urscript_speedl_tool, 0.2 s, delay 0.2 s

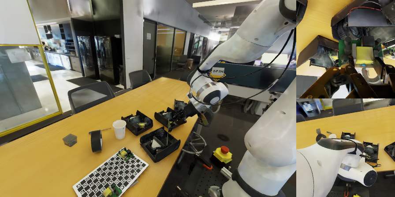R 168 447 618, -68 73 8, -14 -2 -99, 35. Camera 603, 2 42 91, 100 -4 0

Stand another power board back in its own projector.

speedl(in_tool([0.018, -0.006, 0.009, 0.01, -0.01, 0.00]), a=5)
rq_move(254)
